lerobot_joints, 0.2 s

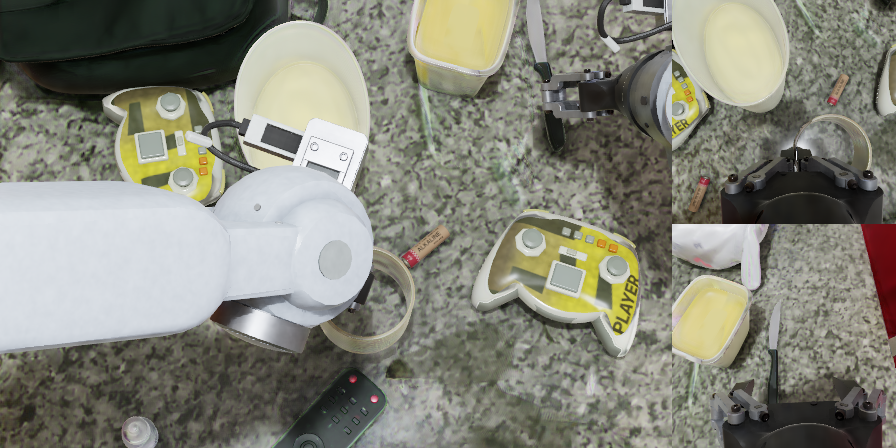R joints 17 27 -66 99 122 -30 42, 575 -311 80, 50 -2 -87, -4 -100 0, 89. L joints -46 -75 95 -105 -156 22 -49, 430 -34 89, 23 -10 -97, -49 -87 -2, 4. Camera 146 1 993, 34 -6 -94, -16 -99 0
{"right_j1.pos": 17.4, "right_j2.pos": 27.5, "right_j3.pos": -66.3, "right_j4.pos": 98.8, "right_j5.pos": 122.3, "right_j6.pos": -30.4, "right_j7.pos": 42.1, "right_grip.pos": 99, "left_j1.pos": -46.1, "left_j2.pos": -74.7, "left_j3.pos": 94.7, "left_j4.pos": -104.9, "left_j5.pos": -155.7, "left_j6.pos": 21.6, "left_j7.pos": -49.0, "left_grip.pos": 5}

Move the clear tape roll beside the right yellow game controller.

{"right_j1.pos": 17.4, "right_j2.pos": 27.5, "right_j3.pos": -66.3, "right_j4.pos": 98.8, "right_j5.pos": 122.3, "right_j6.pos": -30.4, "right_j7.pos": 42.1, "right_grip.pos": 100, "left_j1.pos": -41.8, "left_j2.pos": -79.7, "left_j3.pos": 88.9, "left_j4.pos": -107.1, "left_j5.pos": -158.9, "left_j6.pos": 15.7, "left_j7.pos": -56.2, "left_grip.pos": 0}
